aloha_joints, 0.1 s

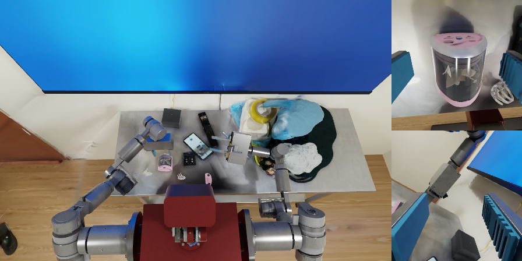R joints 125 -89 89 60 96 -80 57, 415 -108 245, 16 98 10, 78 -19 59, 48. L joints -129 -103 133 -66 -26 103 -47, 427 146 98, -9 -9 -99, 0 -100 9, 74. Camera -36 -6 1311, 44 -2 -90, -2 -100 1
[-2.259, -1.800, 2.322, -1.147, -0.453, 1.796, -0.824, 1.00, 2.175, -1.559, 1.559, 1.044, 1.673, -1.396, 0.996, 0.65]

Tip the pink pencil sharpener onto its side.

[-2.258, -1.804, 2.322, -1.146, -0.457, 1.793, -0.816, 1.00, 2.175, -1.556, 1.561, 1.045, 1.672, -1.393, 1.000, 0.65]
